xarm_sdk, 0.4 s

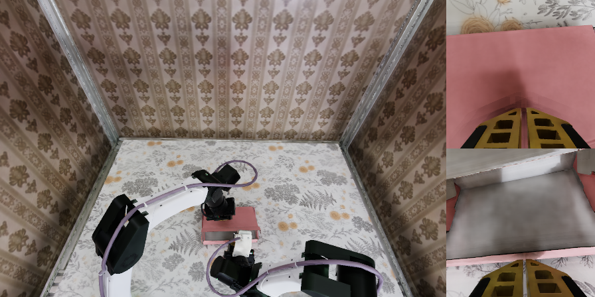R 220 -26 22, 81 12 -57, 3 -98 -17, 0. L 292 8 88, 6 -25 -97, 2 -97 25, 0. Camera -81 7 856, 67 2 -74, 3 -100 0
right.set_servo_cartesian([219.5, -25.7, 21.9, -163.1, -53.2, -12.2])
right.set_gripper_position(0)
left.set_servo_cartesian([292.2, 8.4, 87.6, 165.7, -2.9, 1.9])
left.set_gripper_position(0)

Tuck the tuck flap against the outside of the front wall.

right.set_servo_cartesian([219.5, -25.7, 22.1, -163.0, -53.2, -12.2])
left.set_servo_cartesian([293.7, 4.7, 109.2, 162.8, -4.7, 3.2])
